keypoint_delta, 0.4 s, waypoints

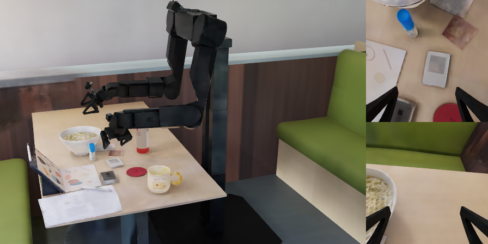R -509 702 2132, -84 52 -18, -30 -16 94, 99. L -313 769 1803, -32 88 34, 81 7 59, 82. Base. Camera 879, 0 34 94, 100 0 0

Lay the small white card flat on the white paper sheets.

L484511520542499493524512522
